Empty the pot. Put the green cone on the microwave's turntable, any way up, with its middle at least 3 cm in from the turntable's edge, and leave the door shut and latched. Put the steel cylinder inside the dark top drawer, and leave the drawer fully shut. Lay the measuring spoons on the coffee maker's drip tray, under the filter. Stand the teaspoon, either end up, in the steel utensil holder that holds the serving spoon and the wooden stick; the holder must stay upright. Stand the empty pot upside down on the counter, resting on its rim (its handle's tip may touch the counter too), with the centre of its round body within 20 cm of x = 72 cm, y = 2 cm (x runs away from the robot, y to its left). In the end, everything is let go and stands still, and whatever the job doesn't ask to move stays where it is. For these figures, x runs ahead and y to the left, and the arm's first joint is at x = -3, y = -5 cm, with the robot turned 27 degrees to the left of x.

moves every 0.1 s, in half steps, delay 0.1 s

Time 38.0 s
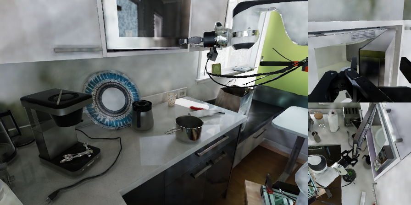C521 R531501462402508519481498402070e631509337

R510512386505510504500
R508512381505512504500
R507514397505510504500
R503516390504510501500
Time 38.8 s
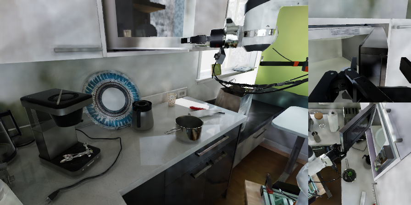C521 R530500438404506529471501404070e640513314

R494520404500510500500
R490522398500510500500
R486522395500512500500
R490524411500510500500
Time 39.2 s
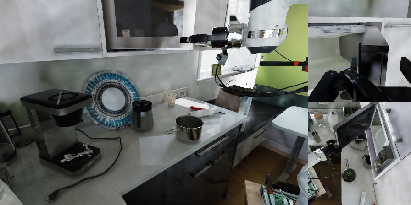C521 R528499426406506534466500406070e643516305

R483526407500512500500
R480526404500512500500
R483528419500512500500
R476528415500512500500
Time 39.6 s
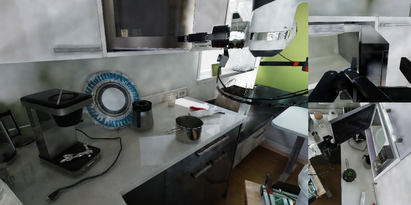C521 R524499414408506538461500408070e644520298

R474530416501512498500
R478530430501512498500
R476532434501510498500
R478532443501510498500
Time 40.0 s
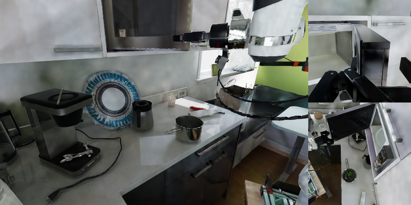C521 R519499404410505543457500410070e645524293

R481532452501510498500
R487532462501508498500
R489530469501508498500
R491530476501508498500
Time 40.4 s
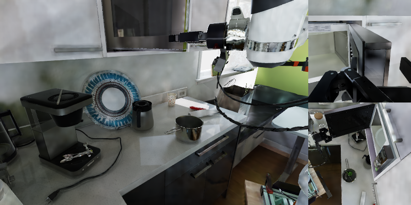C521 R516499397411505545455500411070e644525290

R492528479501508496500
R491528481501506496500
R491526482501506496500
R490526484501506496500
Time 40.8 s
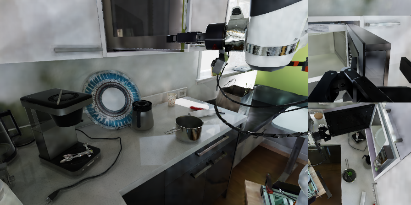C521 R514500394412504547453499412070e644526289

R490524484504506495500
R493524489504506495500
R497524495504506495500
R500524500504506495500
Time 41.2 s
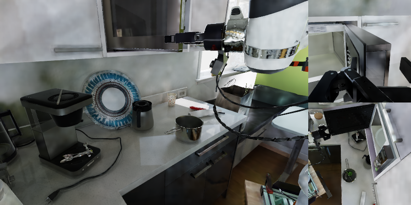C521 R513500392412504547453498412070e644527288

R501524503502506494500
R501524503502506494500
R501524503504504495500
R501522503504504495500
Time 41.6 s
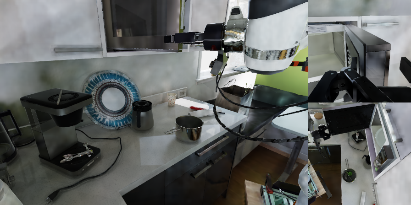C521 R512500392412505548452499412070e643527288

R505520504501504496500
R506514502
R506508500
R505502497
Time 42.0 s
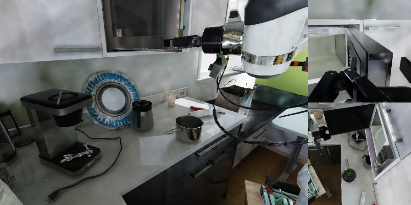C521 R513503393413506550450501413070e642528286

hold
hold
hold
hold
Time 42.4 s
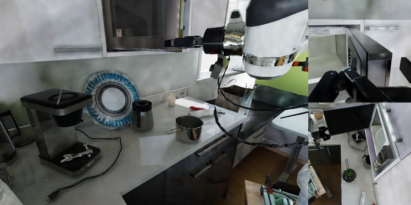C521 R513503392414506550450500413070e642528286

hold
R506528495
R511558491
R516574488
R524584491503496497500
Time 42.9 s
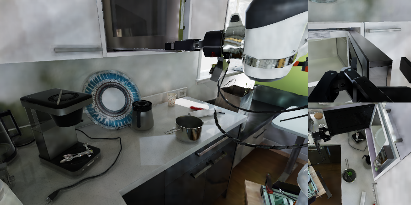C521 R514508392413507550450498413070e643529285

R530588497502496494500
R530578499502494494500
R533574514498490493500
R537568528494486492500
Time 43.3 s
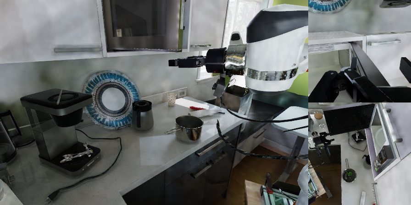C521 R518521394414510549450498413070e646531283

R542566540490482491500
R530546530494484492500
R528548532493484489500
R525552535493482487500
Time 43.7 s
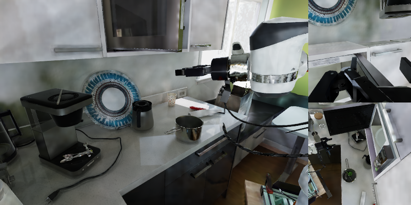C521 R525529400412516544454494411070e648531285

R528562546490480484500
R521552540491482489500
R522556544489482488500
R522558544487482488500
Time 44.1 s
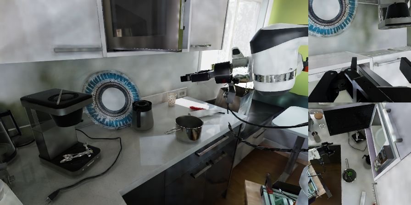C521 R530537407410524538460492409070e650528289

R526562550488480486500
R519550541489484488500
R519550546489484488500
R520554550490484486500
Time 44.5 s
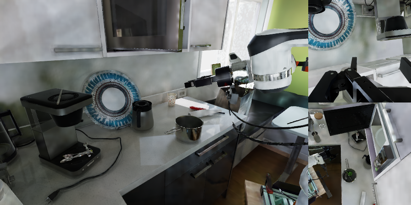C521 R534545414410532530465488407070e650524294

R526558558488482484500
R519544552491484489500
R518542558491484487500
R516544562492484485500
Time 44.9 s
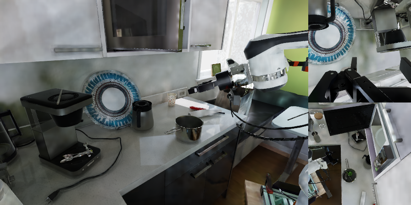C521 R540554420411540522469483406070e647520300

R519552569491482482500
R513540560494484486500
R511542564494484486500
R513546567495482482500
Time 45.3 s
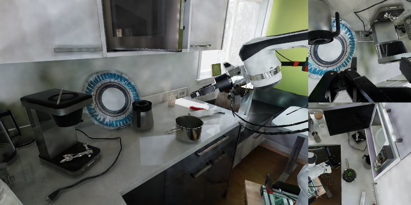C521 R544562427414549515472480406070e644515309

R517554572494480479500
R512540562497482484500
R511544566495482482500
R510550568496480480500
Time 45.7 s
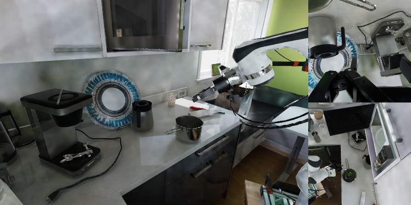C521 R547570435419558508475479405070e639511319

R515558574495478475500
R508544561497482482500
R509546566496482480500
R508550568496482478500
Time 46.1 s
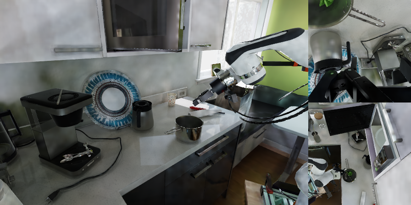C521 R550579442426567501479478405070e634509330

R512558575496480474500
R508544563496484480500
R507548565494484479500
R508552568493484475500
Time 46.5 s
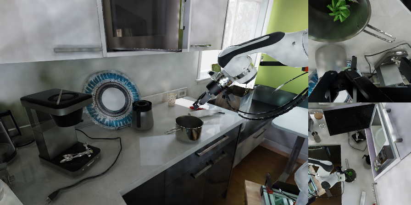C521 R553587450434575496483480404070e630509341

R512554571494482473500
R506544563494486479500
R503540557495486482500
R503536551495488484500
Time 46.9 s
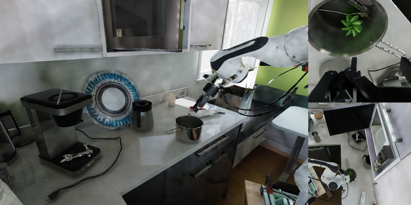C521 R556595457445583491486480403070e626510352

R505530545495488484500
R502524540496490486500
R501520536495492488500
R499516531497492491500
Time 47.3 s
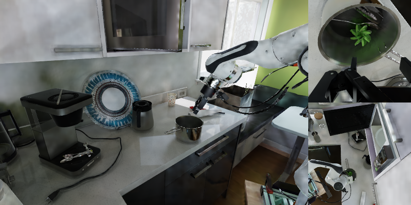C521 R557599462452587488488480403070e624512358

R498512527496492492500
R499510525496492492500
R499510525496494492500
R499512525496494492500
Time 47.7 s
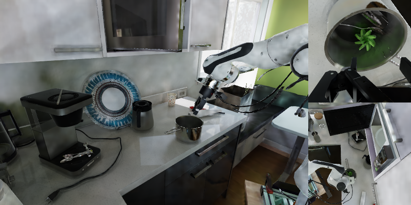C521 R558601464455588486489479403070e622513362

R498508520497494495500
R495504515497494497500
R495502511
R495498509
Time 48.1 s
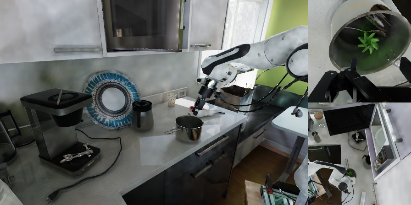C521 R558603466457589485489479403070e621514364

R495498509
R495498509
R495500509
R494502506
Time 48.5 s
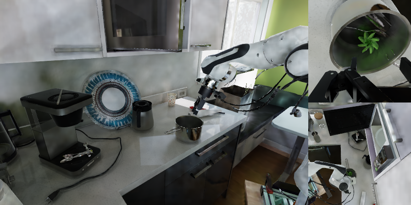C521 R558602467457589484490478403070e621514365

R495502503
hold
hold
hold
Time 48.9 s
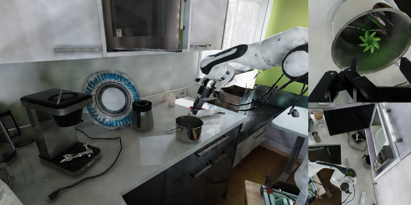C521 R557603467458589483491477403070e620515367

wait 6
R490526493503500499500
R479552487501500496500
R478554489
R471574491504500495500
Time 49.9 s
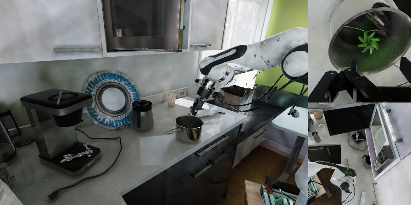C521 R556606465459589482491477403070e620515367

R469584492504502495500
R474570496504502495500
R470576495
R468576494
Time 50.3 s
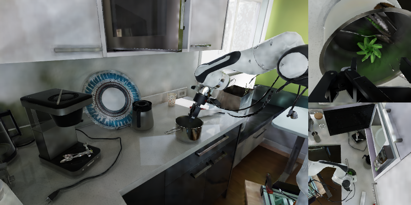C521 R552616464461590482492477403070e617516369

R473562498
R474562496
R473556498
R473554498
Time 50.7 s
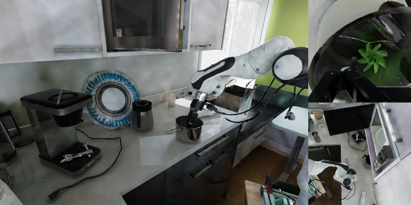C521 R549624463463591482492478403070e615518371

R477540499
R477536499503504505500
R479530500503504505500
R479530500503504505500
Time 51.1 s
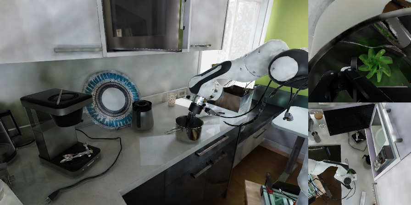C521 R547629462464592482492478403070e614519373

R481524500503504505500
R481524500502504507500
R481524500502504507500
R479526500502504507500
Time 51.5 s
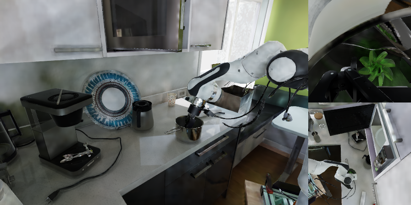C521 R546631462464592482492478403070e613520374

R479528500502504507500
R481524500502504507500
R483518501503504505500
R487514502505504506500
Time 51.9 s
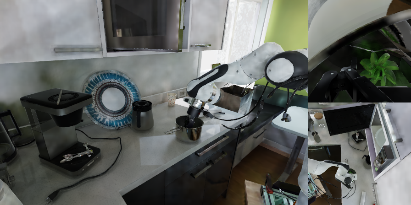C521 R545634461464592482492477403070e612520375

R487510502505504506500
R489508501502504507500
R489508501502504507500
R492508500503504505500
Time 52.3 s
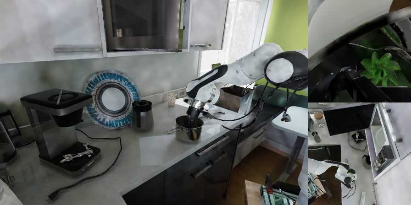C521 R544634461463591483491478403070e612520375

R496506501
hold
hold
hold
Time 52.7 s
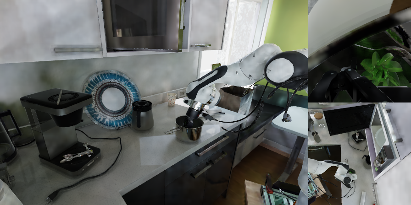C521 R544635461462591484490479403070e612520375

hold
hold
hold
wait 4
R500498500500500500460
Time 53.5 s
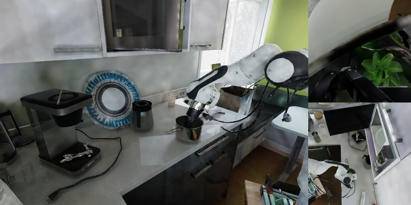C521 R544635461461591484490479403070e612520375

R500498500500500500460
R500498500500500500460
R500498500500500500460
R500498500500500500460
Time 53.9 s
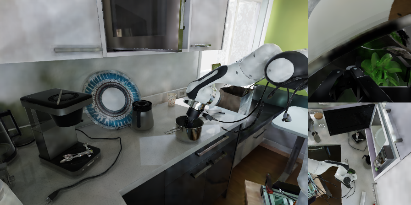C521 R544635461461591484490479403058e612520375

R500498500500500500460
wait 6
R508484502
R513470504
R523450507
R531438508
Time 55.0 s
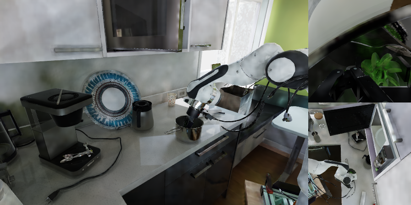C521 R544632462461591485490480403058e613519373

R537416509
R539400508
R532386506497498495490
R525380501496500492490
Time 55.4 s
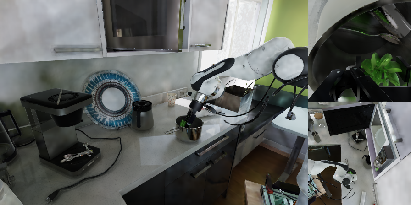C521 R548619464458590485491480402058e616517369

R517378499496500492490
R513380498496502492490
R515418500497502491490
R516458501497502491490
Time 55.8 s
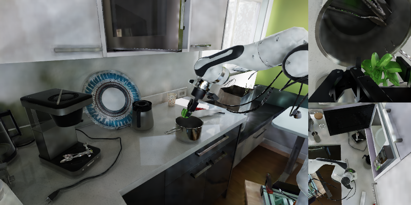C521 R548600464458589485493480402058e619514365

R516492503495504490490
R516510503495504490490
R516512503495504490490
R515512505495502490490
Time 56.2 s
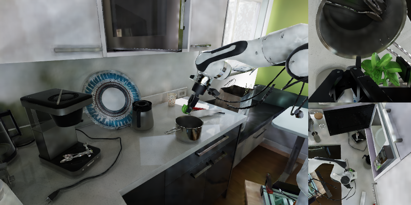C521 R548597463459590485492480402058e620514364

R511510505496502492490
R504506508
R500502506
R496500505
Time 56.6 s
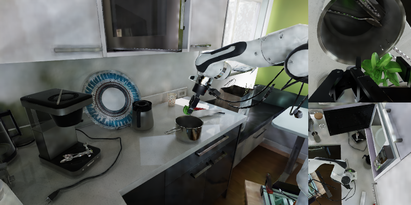C521 R550599464462591484490479403058e619514364

hold
hold
hold
hold
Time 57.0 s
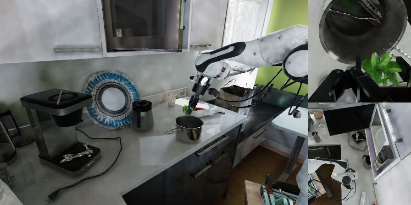C521 R550599464462591484490479403058e619514365

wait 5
R485454500508508507490
R468410503517516514490
R453366502525522520490
R444340499528526523490
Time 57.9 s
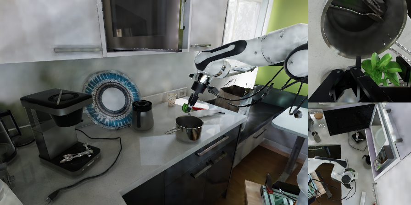C521 R547591466459591490486483402058e620513362

R443334495530528526490
R444338493529528528490
R444346493528528530490
R445354494527528529490
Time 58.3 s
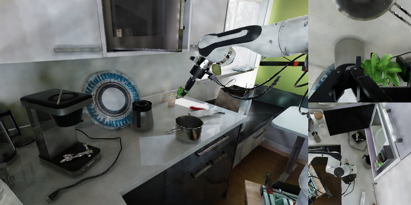C521 R538565467449586510475496403058e624510352

R445358494526528531490
R447358494525526535490
R447356494526526537490
R450356493526524539490
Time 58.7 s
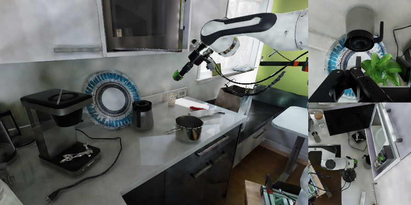C521 R530543467440575528462505407058e626509345

R452356493524522543490
R454356492522520544490
R456356495521520546490
R455356497523518549490
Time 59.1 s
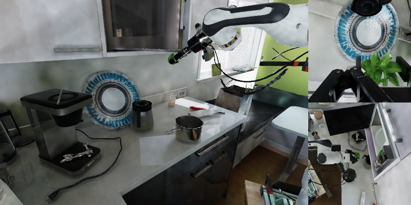C521 R523520467430557543452507413058e628509340

R452360500523516549490
R451366504521516548490
R446382513518514543490
R440396525515512538490
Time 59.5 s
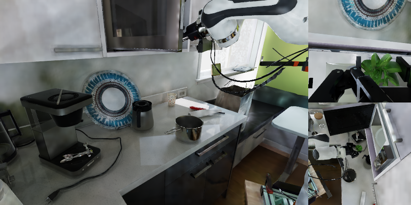C521 R516500466423534554444505417058e627509340

R429420541511510531490
R422438555511510526490
R438460552507508519490
R434474559504506514490
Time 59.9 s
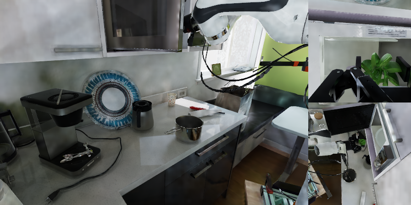C521 R507490469421522558441502419058e622510345

R430480564503504509490
R439482556504504508490
R432486563504504508490
R425490567505504506490
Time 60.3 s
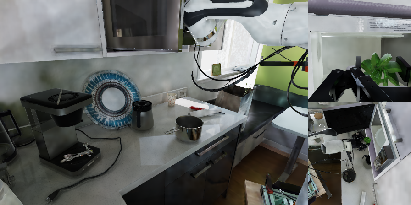C521 R499489475421520558441500420058e615512354

R433490561505504506490
R427490565505504506490
R424490571505504506490
R434488565505502506490
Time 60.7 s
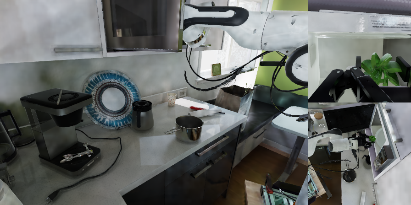C521 R489489482422520559440501420058e607517363

R434492565503502505490
R441494561
R447492557
R461490546
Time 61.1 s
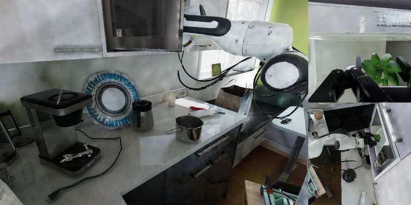C521 R480489489422519559440500420058e599524371

R469496541
R475502534
R480506530
R488504526
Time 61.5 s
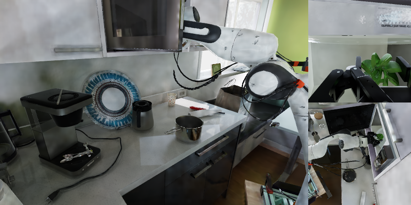C521 R475490492422518559440500420058e593530376

R492504525
R495506524
R495508524
R493510523
